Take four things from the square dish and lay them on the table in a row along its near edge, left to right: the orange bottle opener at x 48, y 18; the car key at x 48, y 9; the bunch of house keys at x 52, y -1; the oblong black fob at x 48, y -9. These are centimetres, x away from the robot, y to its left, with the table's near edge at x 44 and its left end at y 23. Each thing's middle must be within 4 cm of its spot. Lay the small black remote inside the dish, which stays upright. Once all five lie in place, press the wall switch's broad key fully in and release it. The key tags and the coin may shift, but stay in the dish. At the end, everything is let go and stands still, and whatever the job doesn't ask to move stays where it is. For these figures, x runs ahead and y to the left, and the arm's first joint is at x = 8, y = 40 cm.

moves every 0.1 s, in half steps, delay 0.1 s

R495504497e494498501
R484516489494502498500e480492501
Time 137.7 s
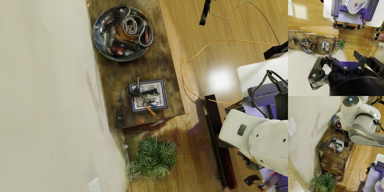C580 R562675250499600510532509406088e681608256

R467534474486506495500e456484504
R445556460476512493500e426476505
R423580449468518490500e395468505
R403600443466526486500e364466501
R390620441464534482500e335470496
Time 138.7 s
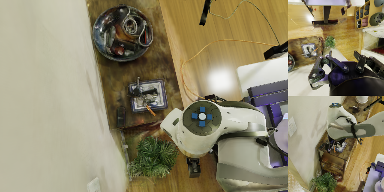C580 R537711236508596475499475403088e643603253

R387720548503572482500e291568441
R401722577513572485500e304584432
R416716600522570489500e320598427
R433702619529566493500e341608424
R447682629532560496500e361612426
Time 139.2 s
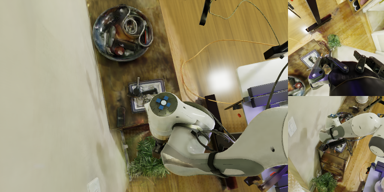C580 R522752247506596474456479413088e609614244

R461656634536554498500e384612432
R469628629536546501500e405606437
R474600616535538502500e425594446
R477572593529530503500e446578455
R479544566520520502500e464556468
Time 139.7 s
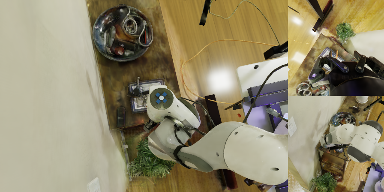C580 R520779270502600493431496428088e590631234

R479520537512512504500e479534478
R480504518507508505500
R480496508502506504500
R483494503502506504500
R485494504
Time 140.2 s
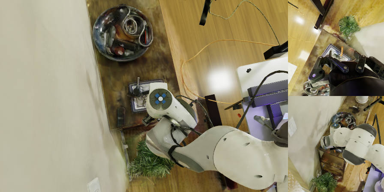C580 R518784276501600499427500431088e586637231

R488496504
R491498503
R493500503
hold
hold
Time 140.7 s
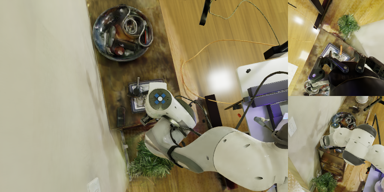C580 R517783276500600500426500433088e586637230

hold
hold
hold
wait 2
R497514498498494499460
R492528494498490499460
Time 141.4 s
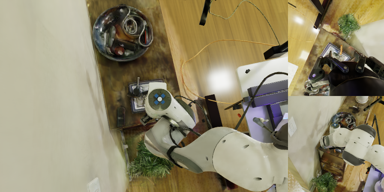C580 R517783277500600500426500433086e586638230

R492544494498490499460
R492556494498492499460
R494562498497494501468
R493564503497494501478
R493558503497494501488
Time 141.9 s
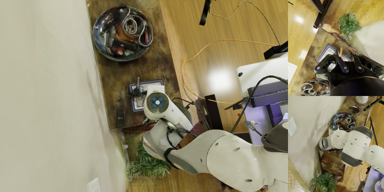C580 R516790276501600501427501432039e583642229

R493550503
R497532498
R501520496496496502500
R501508496496496502500
R499504494496496502500
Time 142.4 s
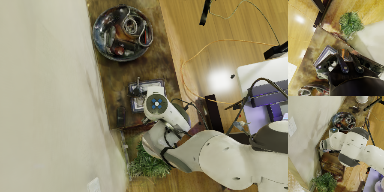C580 R517797277502600502427502431032e580648230

R498502496496496502500
R499502494496496502500
R499502494496496502500
R499502494496496502500
R501500496496496502500
hold
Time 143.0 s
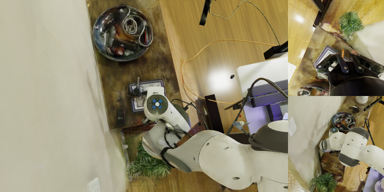C580 R516797276501600502428502431032e580648230

R502500497497498501468
R502500497497498501468
R503500495497498501472
R505502493497500501482
R503500495498500499490
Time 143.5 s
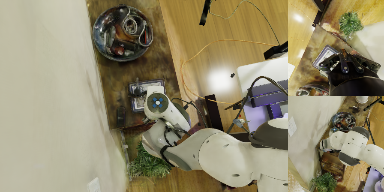C580 R516797277500600501429501430010e580648231

R503498495498500499490
R503498495498500499490
R503498495
R508492496
R511484495
R517466493
R523448491
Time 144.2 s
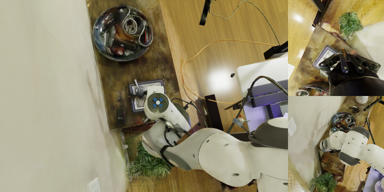C580 R516797276500600500428500430010e580647231

R527434492
R532422496
R533430498
R533440498
R530458499
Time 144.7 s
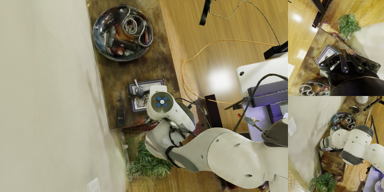C580 R518789275498600500429498430010e584640231

R526472501
R522482503
R518486505
R515486506
R509486504
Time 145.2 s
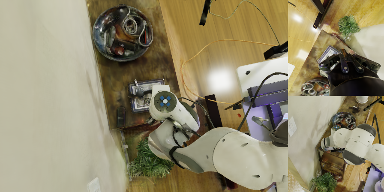C580 R520786275499600499429499429010e586637231

R504490501
R501494498
hold
hold
hold
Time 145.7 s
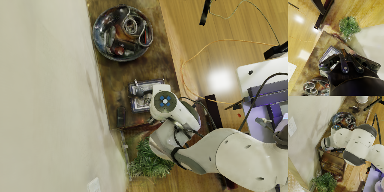C580 R521785275500600500429500430010e587636230

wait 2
R517508504502506501491
R535512505503512502491
R555518509514544505491
R564520510523572509491
R563526507531592512491
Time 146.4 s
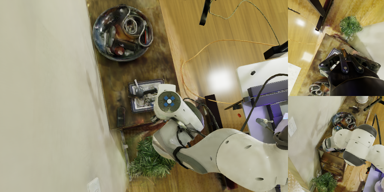C580 R527786276501600502420502439010e588636228

R560532508535602512491
R551552514535588512491
R545568523532574510491
R528572529524546507491
R513568531517526507491
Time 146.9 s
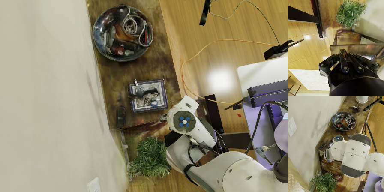C580 R539793274503599516401504490010e590641216

R496558527511512505491
R485552519507506507491
R480538515505502506491
R481528514504502505491
R482522512504500505519
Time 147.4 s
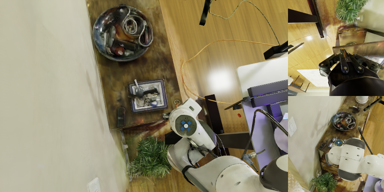C580 R541800276504598521400504499010e587648213

R483518510504500505519
R484518509504500505518
R487518508504500505508
R490516508
R494512508
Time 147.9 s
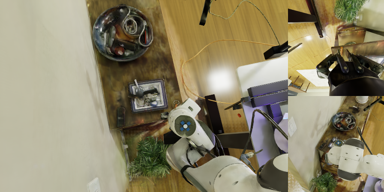C580 R540801277503598522400503500028e586650213

R495506507
R498502503
hold
R499496497
R499496497
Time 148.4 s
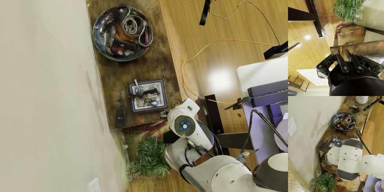C580 R539803278502597523400502499028e585652213

R502496497
R502496497
R502496497
R502496497
R502496497
R502496497
R502496497
R502496497
R502496497
R504496498
R504498498
R504498501
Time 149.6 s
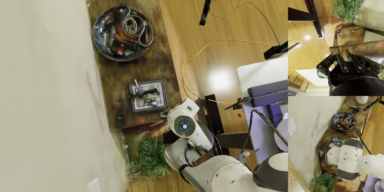C580 R539802278501597523400502499028e585651213

R504500501
hold
hold
hold
hold
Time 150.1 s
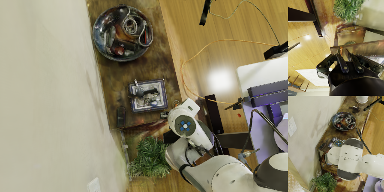C580 R539802278502597523400502499028e585650213

hold
R501480498
R504460498
R494422513497496501500
R483390525494494498500
R444402556485488497500
R411426580478484497500
R382458603473476496500
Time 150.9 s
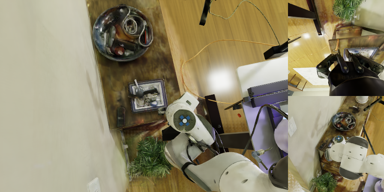C580 R535790282500598521400502493028e588644216

R360484622473472496500
R351498628475470495500
R350510625477470494500
R367524605485474494500
R384536587490480493500
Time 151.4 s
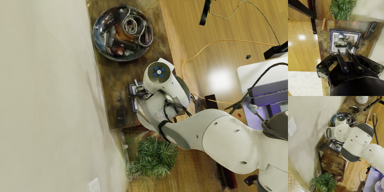C580 R512781303497600503402498478028e581644237

R412542561496486492500
R433544541498490492500
R456540521501492491500
R473534511501494491500
R487530505501496491500
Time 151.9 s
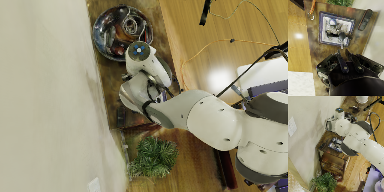C580 R499783313497600499404497472028e575654247

R493526503501498491500
R498522503500498493500
R498522503500500493500
R497520505
R498514503
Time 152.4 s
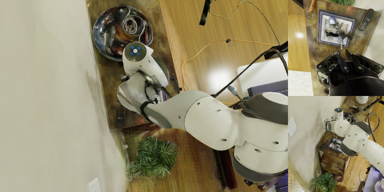C580 R498785313499600499405499470028e574656248

R497508501
hold
R497498498
R499496497
R501496498
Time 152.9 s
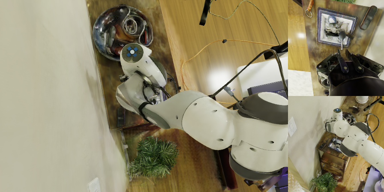C580 R497787314501600500405500470028e573659248

R503496499
R503496499
R503496499
R504496498
R504496498
R502496497
R502496497
R502496497
R502496497
R504498498
R504498498
R504500498
R504500498
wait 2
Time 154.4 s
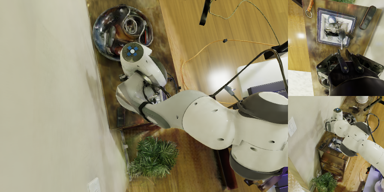C580 R497786314500600499404500471028e573658248

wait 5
R494516501
R489534502502502501500
R488550504
R486564510
R484566516
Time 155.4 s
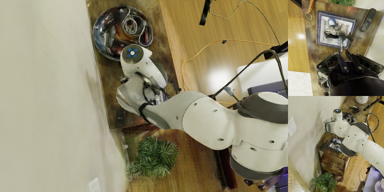C580 R498788312501600498404501470028e573659248

R479562520505502503500
R480548518505504503500
R483536515504504505500
R481526514504504505500
R480520515503504507500
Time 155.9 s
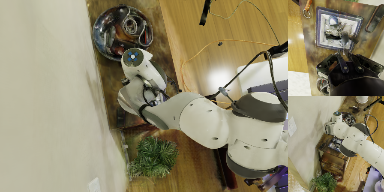C580 R499795312503600498405502470028e572663249

R480518515503504507500
R480516515504504505500
R480518515504504505500
R480518515504504505500
R484516513
R488514511
